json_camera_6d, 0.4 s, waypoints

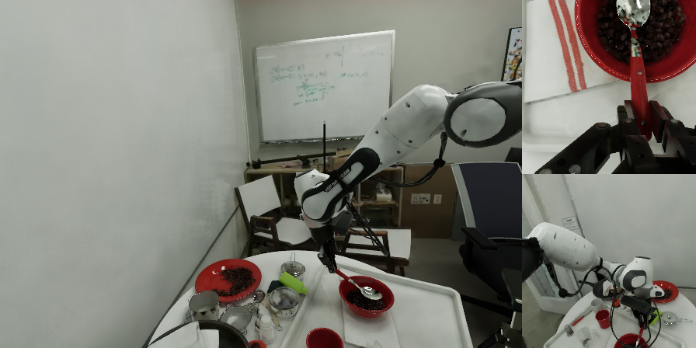R 243 319 862, 30 95 12, -48 26 -84, 17. Camera 661, -7 -96 -25
{"arm": {"position": [0.243, 0.319, 0.862], "rotation": [0.824, -0.190, -0.533, -0.481, 0.261, -0.837], "gripper": 0.017}}

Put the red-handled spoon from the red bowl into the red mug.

{"arm": {"position": [0.204, 0.241, 0.791], "rotation": [0.874, -0.008, -0.486, -0.469, 0.251, -0.847], "gripper": 0.000}}
